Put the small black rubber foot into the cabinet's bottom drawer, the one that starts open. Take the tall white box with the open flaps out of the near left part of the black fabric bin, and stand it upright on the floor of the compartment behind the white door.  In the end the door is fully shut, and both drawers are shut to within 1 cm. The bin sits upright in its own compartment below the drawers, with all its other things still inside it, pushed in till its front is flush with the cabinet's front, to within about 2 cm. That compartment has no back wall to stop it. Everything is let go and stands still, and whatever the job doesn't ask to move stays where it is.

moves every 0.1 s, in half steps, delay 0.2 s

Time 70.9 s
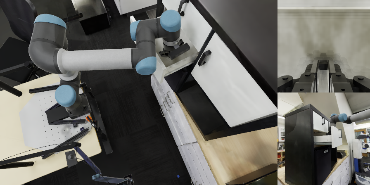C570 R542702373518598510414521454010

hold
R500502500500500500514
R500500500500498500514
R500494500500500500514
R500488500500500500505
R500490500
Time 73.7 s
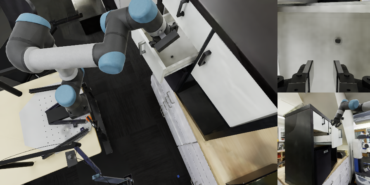C570 R527664364545586524424552460024

R388502448506506465500
R412512466503506472500
R446512482500504481500
R477506493500502493500
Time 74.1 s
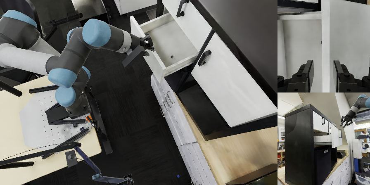C570 R509663354562574527434567466024

R494500499
hold
hold
hold
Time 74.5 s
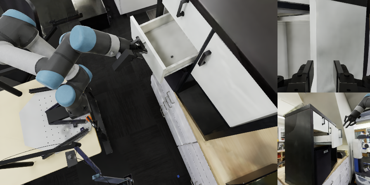C570 R504664352566570526438571467024

R504512500
R513544501503498498500
R520586506507496496500
R521622510510494494500
R515644516509494492500
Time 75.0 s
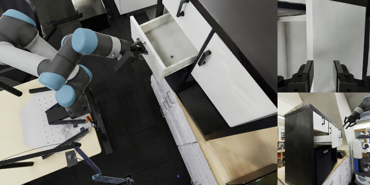C570 R505669352567570527438572467024

R504650521511494491500
R493640526509494492500
R486614526508494495500
R487574517505496497500
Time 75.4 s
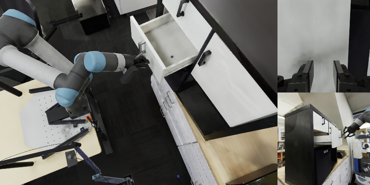C570 R507698356569563535444577470024

R494534509
R498508501
hold
hold
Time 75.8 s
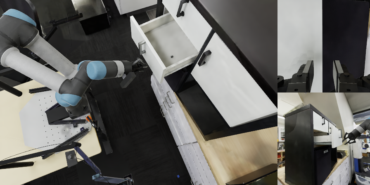C570 R506707358569562538446579471024

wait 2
R512502507
R520500513
R523500514
R520502513500500500505
R522504512500500500505
